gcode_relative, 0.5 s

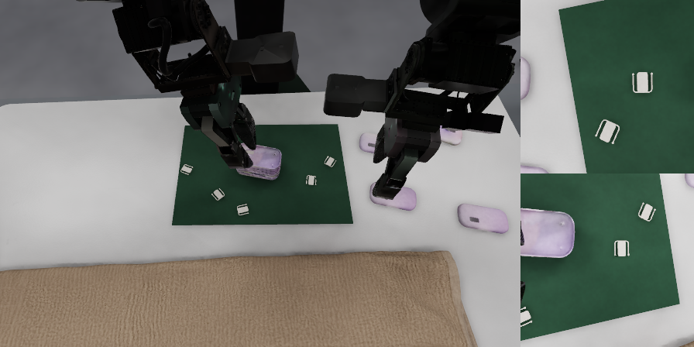R 438 -34 107, 7 32 -95, 98 -20 0, 30. L 470 192 68, 0 0 -100, -97 23 0, 59. Camera 715 -23 559, -47 1 -88, 4 100 -1

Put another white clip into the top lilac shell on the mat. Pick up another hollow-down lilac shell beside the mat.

T1 G91 G1 X0.8 Y58.6 Z-19.8 A0.1 B0.1 C0.2 S29.2
T2 G91 G1 X18.2 Y62.6 Z-7.4 A-0.3 B0.0 C0.7 S59.8
